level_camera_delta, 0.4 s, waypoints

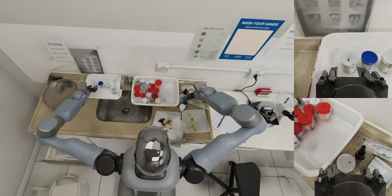R 321 1186 660, -27 87 41, 84 0 54, 59. L -431 1237 785, 7 67 74, 100 0 -9, 49. Camera 1268, 1 88 48, 100 -1 0

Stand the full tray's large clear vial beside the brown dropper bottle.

R524418463501500500501 L499424439500500500501
